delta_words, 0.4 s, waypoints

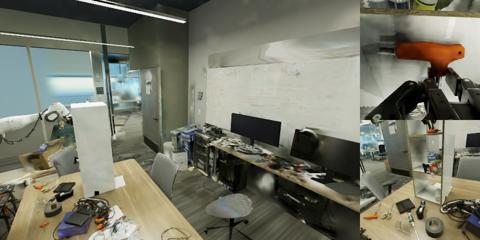R -953 497 1564, 43 85 31, -56 -1 83, 19. Camera 1152, 0 24 97, 100 0 0

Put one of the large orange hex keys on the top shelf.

R right 18 down 25 tipnear 1 cw 2 close 19
